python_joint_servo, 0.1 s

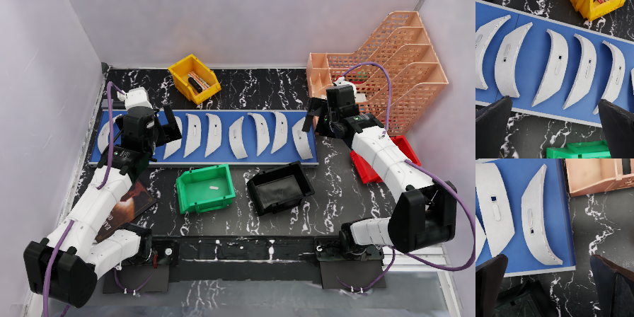R joints 14 75 57 -30 11 22, 336 -238 166, 68 -3 -73, -16 -98 -11, 84. L joints -18 56 47 -22 -19 -23, 306 249 210, 87 7 -49, 18 -97 18, 89. Camera -203 36 946, 49 -2 -87, -2 -100 1
right.servo_j([0.241, 1.304, 0.988, -0.529, 0.183, 0.390])
right.gripper.move(0.084)
left.servo_j([-0.307, 0.975, 0.814, -0.389, -0.333, -0.394])
left.gripper.move(0.089)

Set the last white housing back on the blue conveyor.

right.servo_j([0.122, 1.152, 0.889, -0.442, 0.104, 0.387])
right.gripper.move(0.089)
